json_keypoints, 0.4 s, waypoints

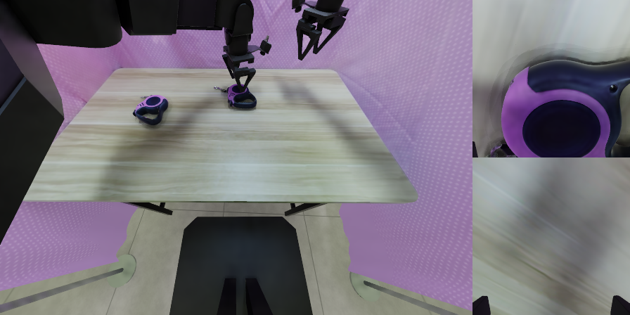R 701 -202 139, 0 0 -100, 58 -81 0, 67. L 688 16 55, 0 -1 -100, -94 -34 0, 86. Base. Camera 219 23 327, 50 0 -87, 0 -100 0
{"right": {"points": [701.5, -202.4, 258.8, 676.0, -166.6, 138.9, 726.9, -237.7, 138.7]}, "left": {"points": [688.0, 16.8, 175.1, 638.1, -2.5, 55.2, 738.0, 33.7, 55.0]}, "base": [0.0, 0.0, 0.000]}

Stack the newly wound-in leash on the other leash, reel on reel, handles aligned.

{"right": {"points": [701.5, -202.9, 258.7, 675.9, -167.1, 138.8, 726.8, -238.2, 138.6]}, "left": {"points": [688.1, 20.2, 156.0, 637.2, 1.8, 36.1, 738.9, 36.6, 35.8]}, "base": [0.0, 0.0, 0.001]}
